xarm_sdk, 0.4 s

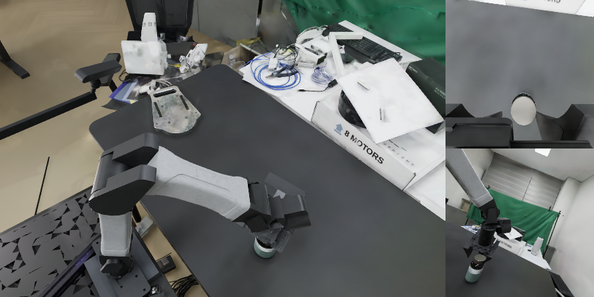R 328 -167 115, 50 22 -84, 30 -95 -7, 74. Camera 28 -381 862, 40 51 -76, 79 -62 0
arm.set_servo_cartesian([328.3, -167.1, 115.1, -175.4, -32.8, 15.3])
arm.set_gripper_position(850)

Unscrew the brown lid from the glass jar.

arm.set_servo_cartesian([341.8, -175.5, 150.6, -174.4, -28.2, -0.4])
arm.set_gripper_position(845)
